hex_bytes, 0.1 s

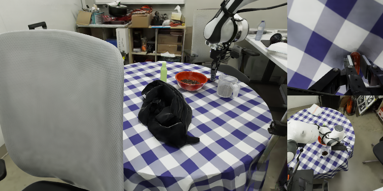R 383 419 865, 0 100 -1, -50 -1 -87, 18. Camera 439, -1 52 85, 100 1 0

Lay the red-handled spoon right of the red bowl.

8008008007F97FD7FA84D
